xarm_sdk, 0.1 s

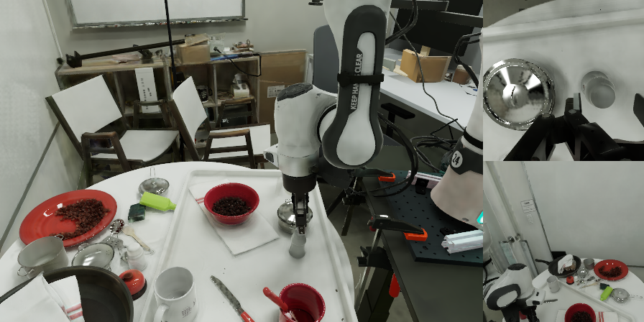R 345 -9 108, -14 1 -99, 4 100 0, 52. Camera 434 572 638, 9 -85 -52, -99 -10 0
arm.set_servo_cartesian([345.3, -9.4, 108.5, 179.9, -7.8, 177.7])
arm.set_gripper_position(528)

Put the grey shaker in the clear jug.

arm.set_servo_cartesian([347.6, -8.1, 88.2, 180.2, -8.1, 177.7])
arm.set_gripper_position(535)
